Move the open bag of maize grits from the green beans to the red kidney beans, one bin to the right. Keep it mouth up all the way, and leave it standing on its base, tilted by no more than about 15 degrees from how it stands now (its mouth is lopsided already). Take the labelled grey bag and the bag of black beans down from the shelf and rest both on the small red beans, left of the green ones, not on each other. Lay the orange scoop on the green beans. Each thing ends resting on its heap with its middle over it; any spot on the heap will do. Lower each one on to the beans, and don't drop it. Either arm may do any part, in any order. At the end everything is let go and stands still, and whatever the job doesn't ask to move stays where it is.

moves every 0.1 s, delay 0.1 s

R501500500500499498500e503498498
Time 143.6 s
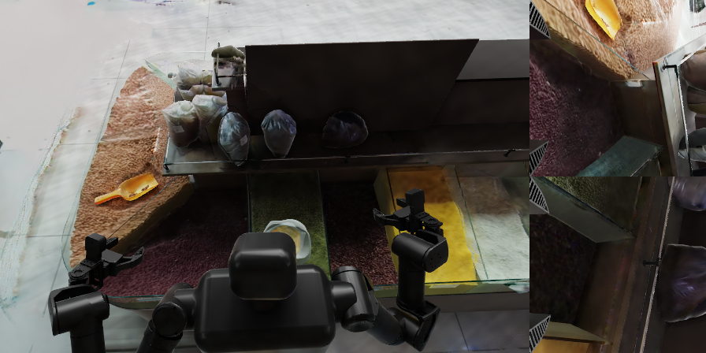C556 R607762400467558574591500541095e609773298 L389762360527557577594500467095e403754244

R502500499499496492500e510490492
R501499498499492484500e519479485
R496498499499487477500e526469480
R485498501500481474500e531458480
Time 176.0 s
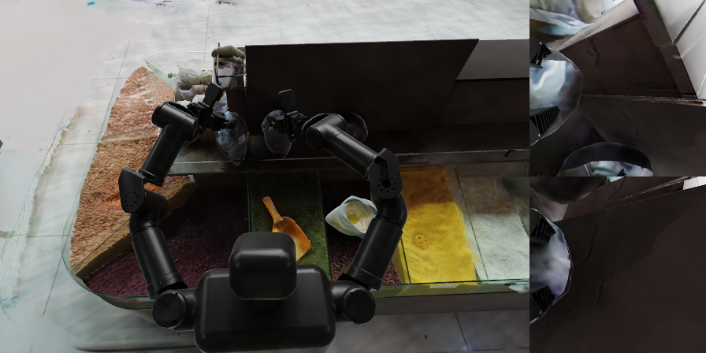C556 R508732479464555575590499543035e583691369 L468733475547567557577501436032e417705365

R500470503503500502490 L506473499502502498490
R499469502503500502490 L505474499
R499469501503500502490 L505474498
R499470499503500502490 L506474496
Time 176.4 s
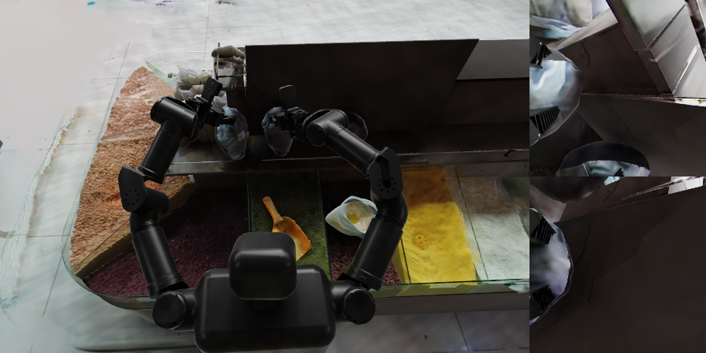C556 R508727479464555575590499544034e583689369 L468727475548567557576501435032e419701365

R499470499503501502490 L506475495
R500471498503501502490 L507475494
R499471497 L507475494502501498490
R500471495 L507474494502501498490
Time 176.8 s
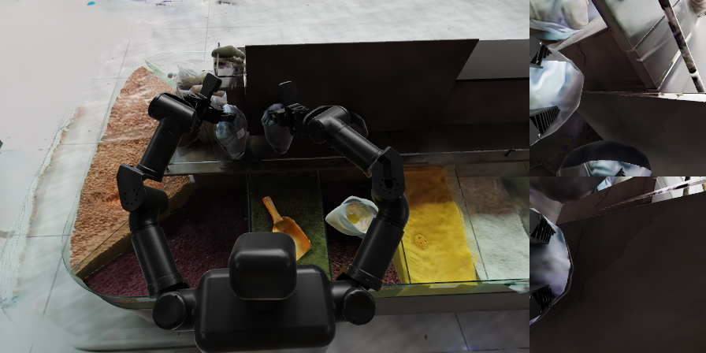C556 R508721477464555576590499543034e583686367 L468722473547567557577501436032e419698364

R500471495 L507474493503502498490
R500471495 L507473493503502499490
R499472496 L507474493502502499490
R499477498 L507479496502501498490
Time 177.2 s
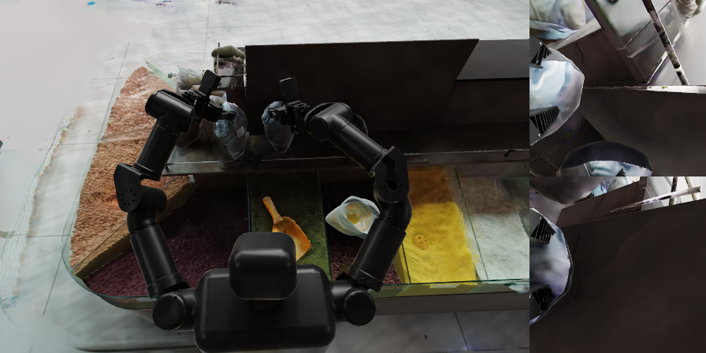C556 R508716475464555576590499543033e584684366 L468717470547567557576501435032e419696363

R499482500 L506486498
R500486501 L505490499
R500486501 L505490499
R500486501 L505490499
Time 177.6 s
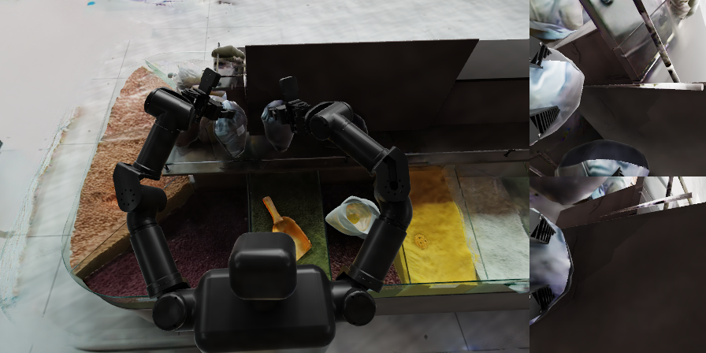C556 R508714474464554576590499543033e584683365 L468715470547567558577501436032e419694363

R500486502 L505490499
R499489501 L505492499
R500493501 L503494500
R500495502 L501496500
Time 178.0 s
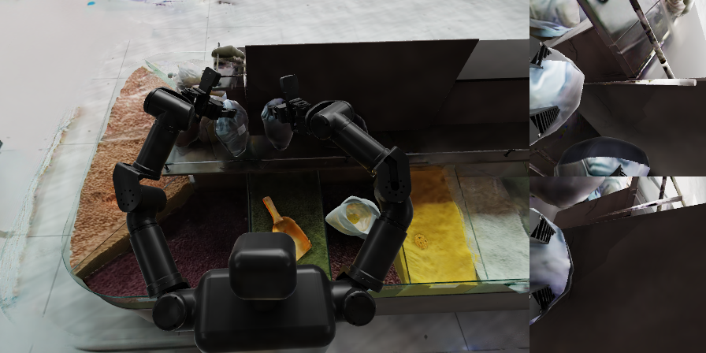C556 R508712474463553576590500543033e584683365 L469713470549566558576501435031e419694363

R500497501 L500498500
R500498501
hold
hold
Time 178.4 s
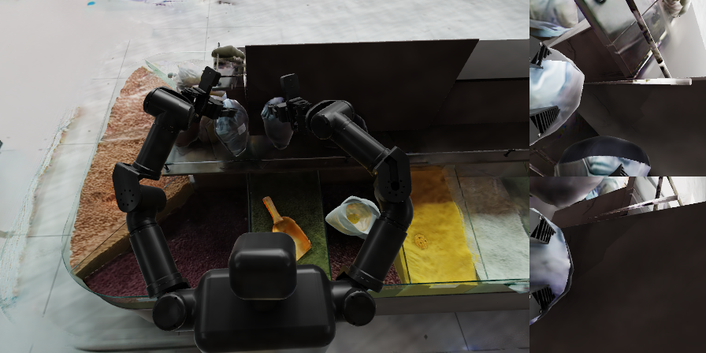C556 R508711475463552577590500543033e584683365 L470712470549565558576501435031e418694363

hold
L499499499e497500499
L495497494500502498490e489502496
L489495487501503496490e478506492
L482495480501503495490e467510487
L478494473501503494490e461513482
L474493464501504494490e456515476
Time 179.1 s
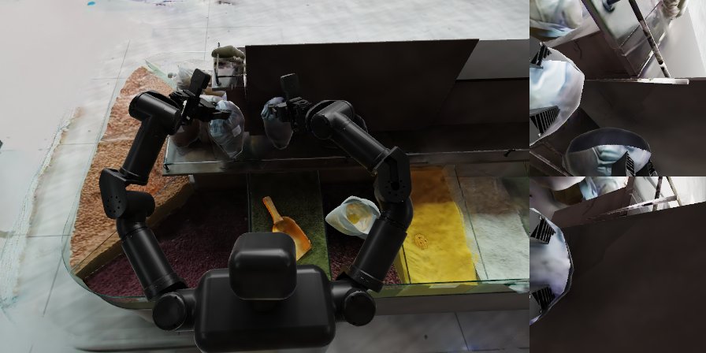C556 R508711475463552577590500543033e584682365 L464709463555561557573497432031e408697358

L471493456502505494490e452517469
L469495448502505495490e451518461
L470498440502504497490e453518454
L472503434502504499490e456518448
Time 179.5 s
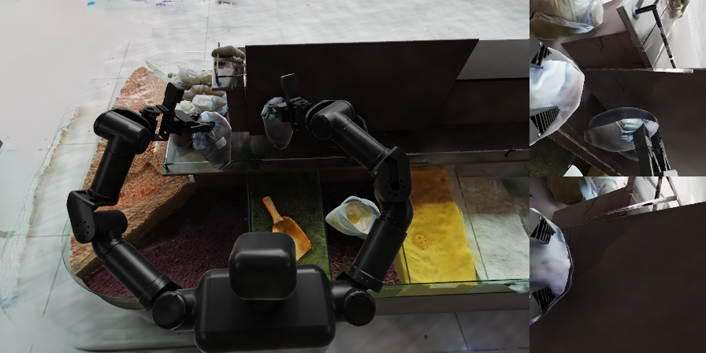C556 R508711475463552577590500543033e584682365 L452706444563555555568494427031e389703345

L476509429502504501490e462517443
L480515428501503503490e468515440
L484520430500502505490e476512441
L488526434498501507490e483509443
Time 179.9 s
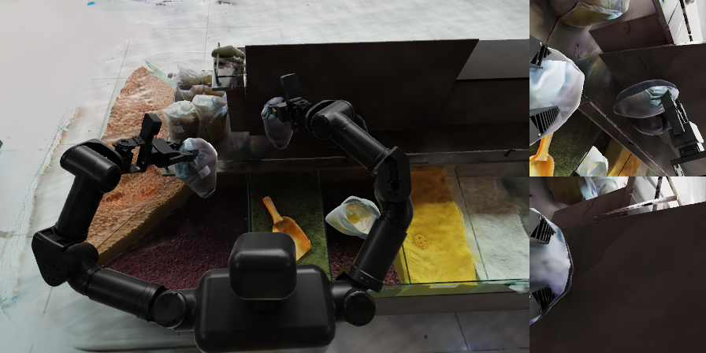C556 R508711475463552577590500543033e584682365 L443709415565554553565497424031e374709321

L492529439497501507490e489506447
L495529447497501507490e493504453
L496525458497500506490e497503462
L498520469497500504490e499502473
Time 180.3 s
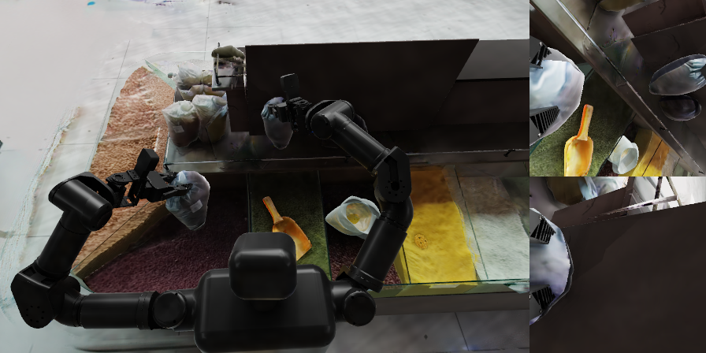C556 R508711475463552577590500543033e584682365 L439719391561562550563501423031e369711301

L498513482497499503490e500500484
L498507494e500499494
L499504500
L498503501
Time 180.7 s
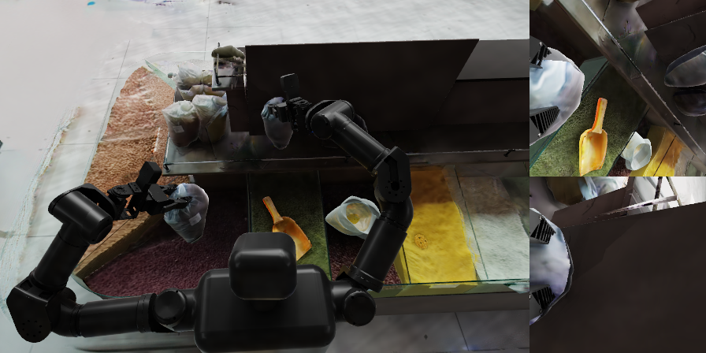C556 R508711475463552577590500543033e584682365 L439723384558565549563501423031e369711295

L498502501
L499501501
L499502501
hold
L498503503e500500498
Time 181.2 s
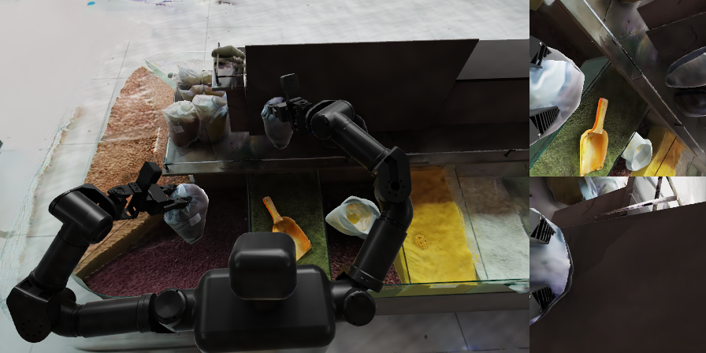C556 R508711475463552577590500543033e584682365 L439723384558565549564501423032e369711294

L494507510500497499490e500501497
L488515519501494498490e500503494
L482526527500492498490e500505493
L476535530500490498490e500505492
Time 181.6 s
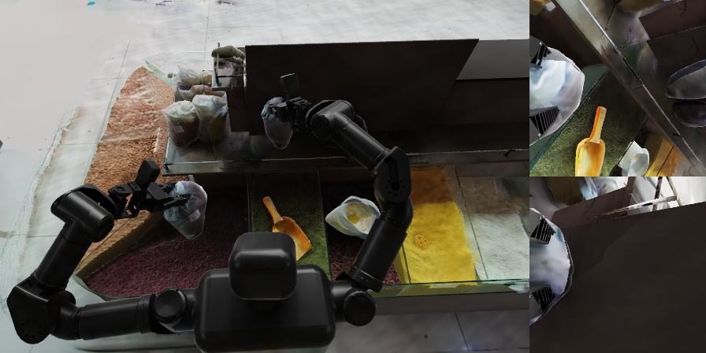C556 R508711475463552577590500543033e584682365 L437726388557564552567500425032e369712293

L471545530499488498490e500505489
L464555528498485498490e501506487
L461563523498485499490e501506485
L459569514498485499490e502507483
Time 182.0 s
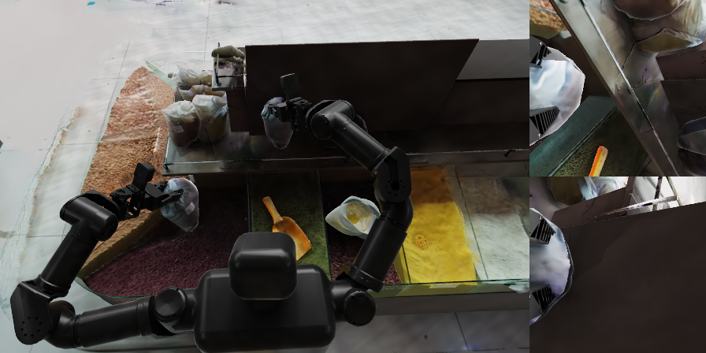C556 R508711475463552577590500543033e584682365 L422745403547562563580500441032e369714288

L458572504498485499490e503507481
L459574494497485500490e503506481
L463571486497486501490e504505481
L468567478498487500490e504504481
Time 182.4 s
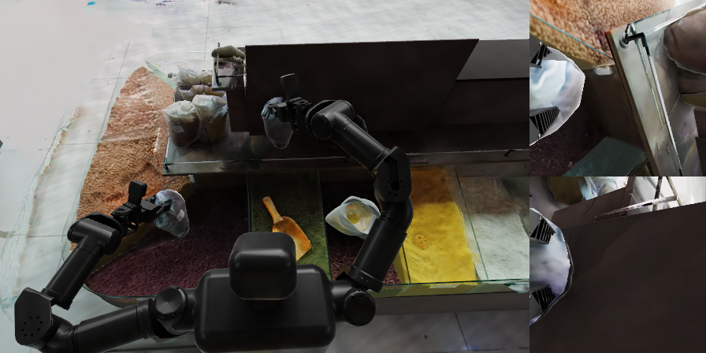C556 R508711475463552577590500543033e584682365 L404773406531563572592501460032e370717281

L474559473498489500490e505503482
L479551471497490500490e504503484
L485540474498492500490e504502487
L491528479499495500490e503501490
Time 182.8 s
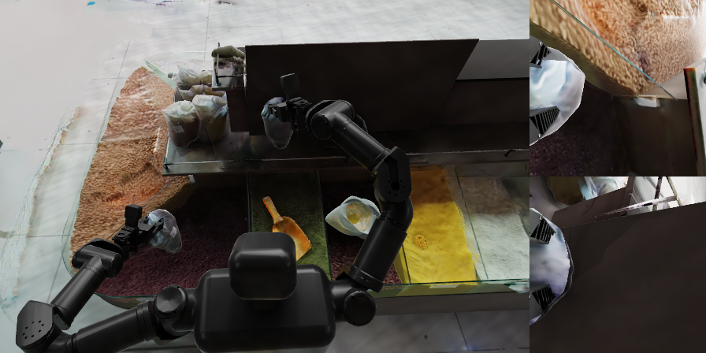C556 R508711475463552577590500543033e584682365 L392795396518565574597501476032e372718274

L497517487e502501494
L501507494e501500498
L503500499
L503498501
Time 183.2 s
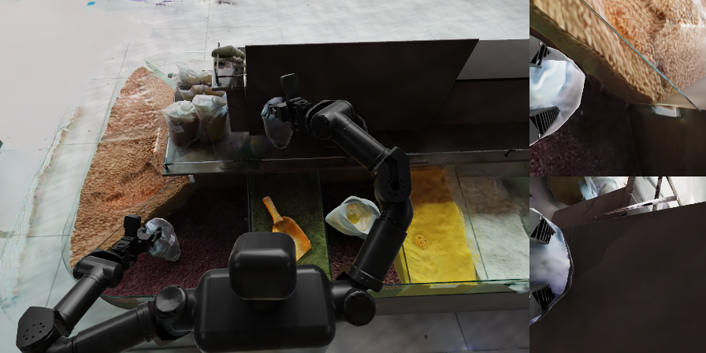C556 R508711475463552577590500543033e584682365 L390801391515565574598501479032e373718272

L503498501
L503498501
L503498501
L502499501
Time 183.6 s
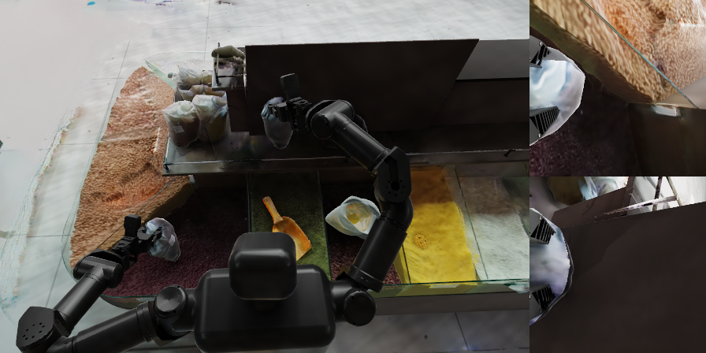C556 R508711475463552577590500543033e584682365 L390801391516565574598501479032e373718272

hold
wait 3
R490498493500497500490e498498499
R464494473500488500490e498493497
R431490443500477500490e497488494
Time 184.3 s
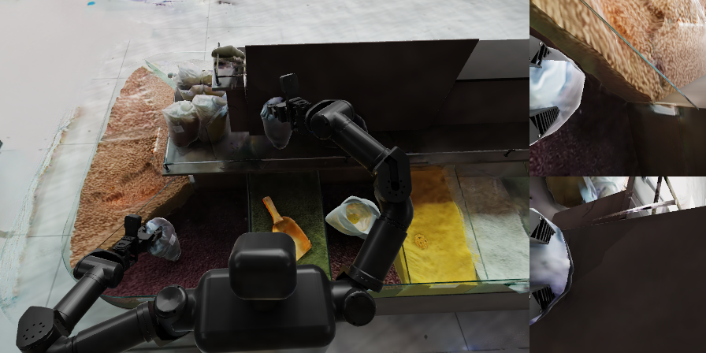C556 R505710473461552576589500546033e584681365 L390801392516565574598501479032e373718272

R409489412500468500490e496484492
R406493387500463498490e496481489
R417500372499462496490e497480488
R436509368498463495490e497481487
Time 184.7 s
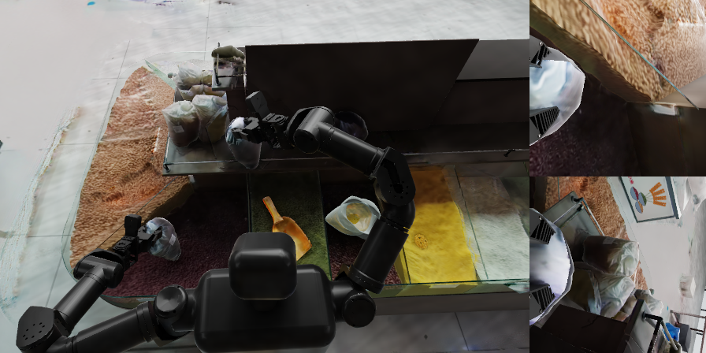C556 R470706435432553550559499581033e582675361 L390801392516565574598501479032e373718272

R457515378498467494490e498484488
R477517404499475494490e499488491
R491513442499485496490e499493494
R498506478499495498490e500498498
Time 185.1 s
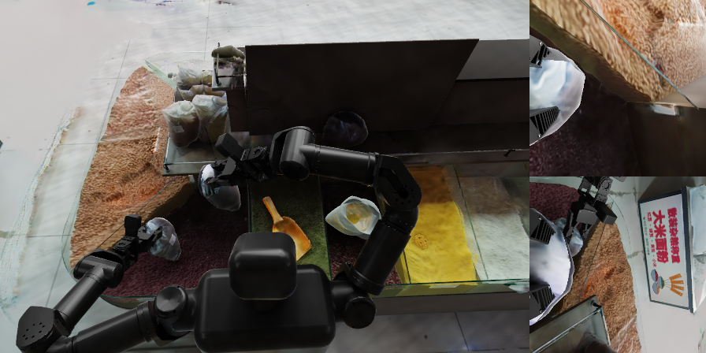C556 R454710393421559519522499597033e581669357 L390801392516565574598501479032e373718272

R501502498
R501502501
R502503501
R502503501
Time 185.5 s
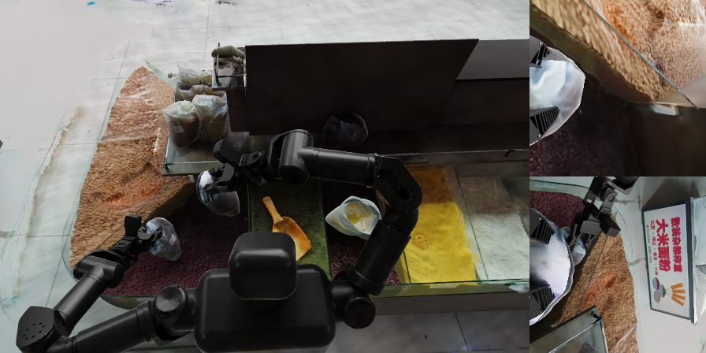C556 R453711388421560515518498598033e581668356 L390801392516565574598501479032e373718272

R502503502
R501502502
hold
R500504504e500503503
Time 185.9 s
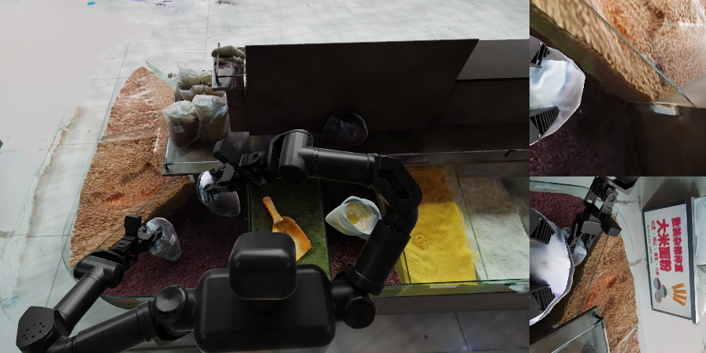C556 R453712388421560515518499598033e581669357 L390801392516565574598501479032e373718272

R498513512e498510509
R494527522500499501490e495519517
R490542529e491528524
R489558532499498500490e488537528
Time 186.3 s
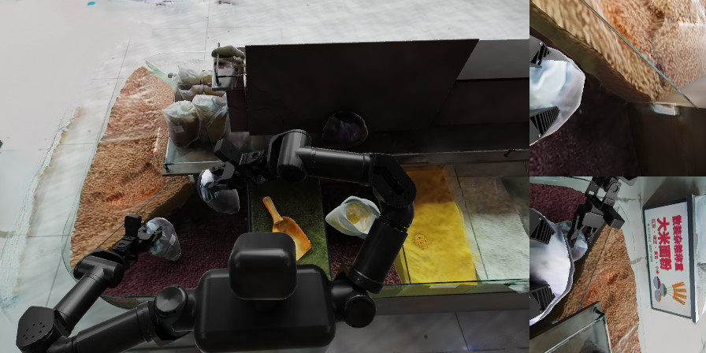C556 R452719394421559515517498598033e579675362 L390801392516565574598501479032e373718272

R489572531498497500490e486546530
R488582524498496500490e486554528
R488590513498495499490e485559525
R488594501498493499490e485562519
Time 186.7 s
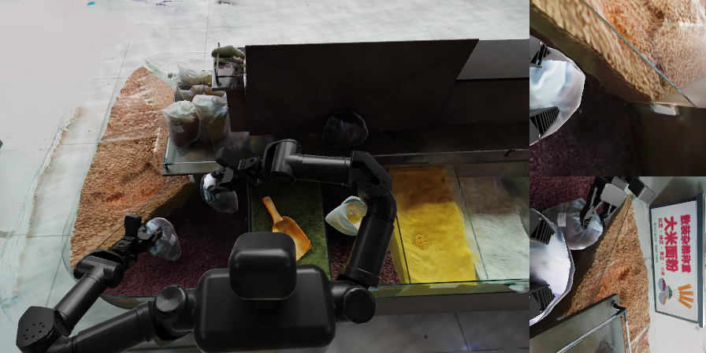C556 R448748407421560512513497599033e574693372 L390801392516565574598501479032e373718272

R489593489498491499490e486562513
R490588479497491499490e487559507
R491579472497492499490e488553503
R492564468498492500490e490545499
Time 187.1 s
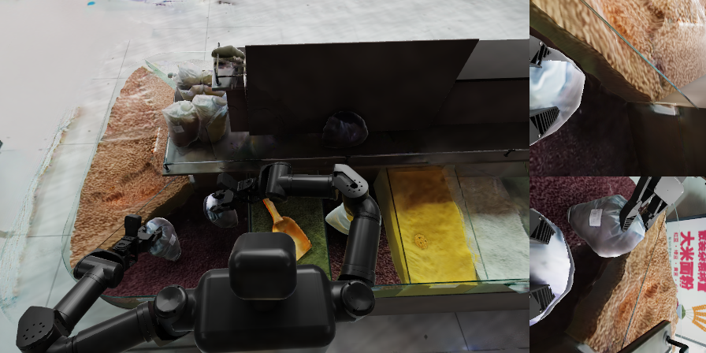C556 R445780406421561504504498600033e570715377 L390801392516565574598501479032e373718272

R493546471498493500490e493534498
R494527479498495500490e495520498
R494508488499497501490e497508499
R495498493
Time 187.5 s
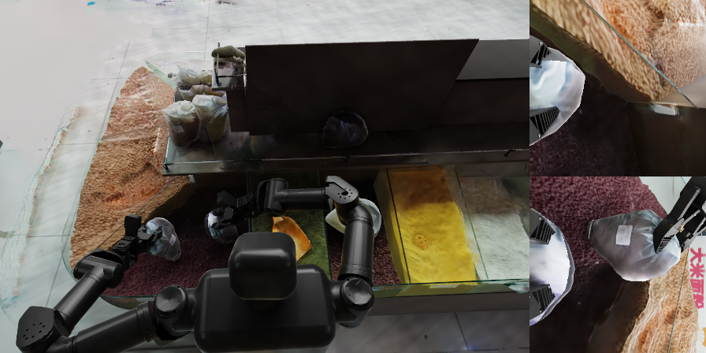C556 R444802397422563496496500600033e567729377 L390801392516565574598501479032e373718272

R496497494
R496497494
R496497494
R496497494
R497497495
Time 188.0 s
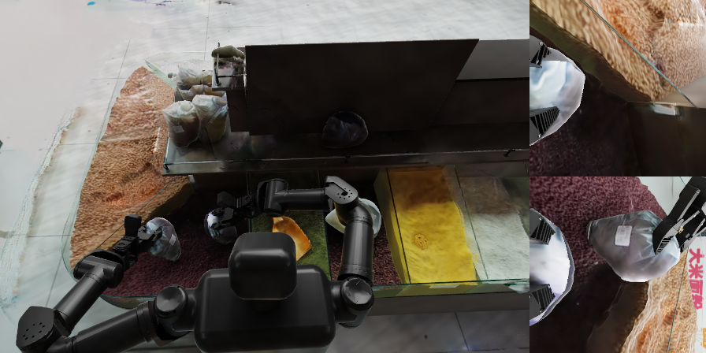C556 R444802397422562496495500600033e567729377 L390801392516565574598501479032e373718272

R497498495
R498498497
R498498499
R499499500
